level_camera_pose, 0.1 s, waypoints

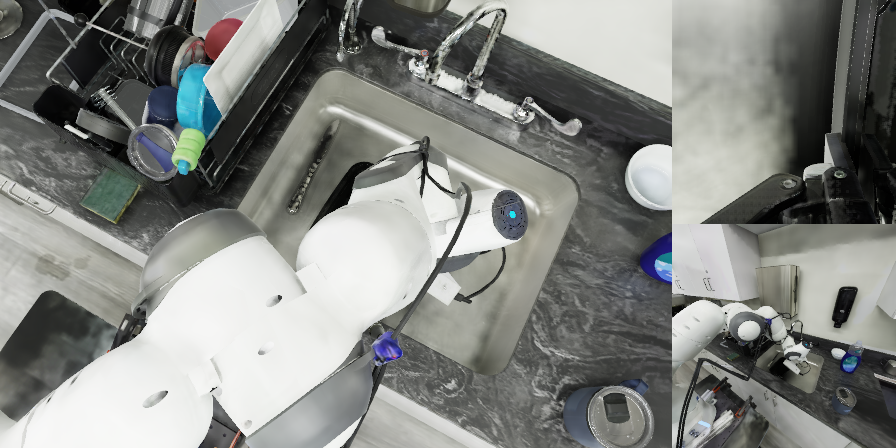R 115 1035 302, -34 92 17, -80 -39 47, 11. Camera 943, 0 95 30, 100 0 0
R529759326466592517420461547011

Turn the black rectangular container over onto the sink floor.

R529760327466592519420461546000
